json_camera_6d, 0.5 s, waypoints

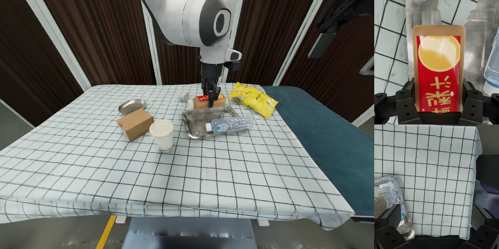R 242 -103 189, 2 75 66, -3 66 -75, 85. L 88 -102 506, 1 74 67, 24 65 -72, 49. Camera 357, -2 -74 -67
{"right": {"position": [0.242, -0.103, 0.189], "rotation": [1.000, 0.005, -0.031, -0.026, 0.659, -0.752], "gripper": 0.085}, "left": {"position": [0.088, -0.102, 0.506], "rotation": [0.972, -0.166, 0.168, 0.236, 0.652, -0.721], "gripper": 0.049}}

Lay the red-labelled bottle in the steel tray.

{"right": {"position": [0.242, -0.103, 0.189], "rotation": [1.000, 0.005, -0.031, -0.026, 0.659, -0.752], "gripper": 0.085}, "left": {"position": [0.111, -0.073, 0.533], "rotation": [0.973, -0.169, 0.160, 0.232, 0.650, -0.724], "gripper": 0.009}}
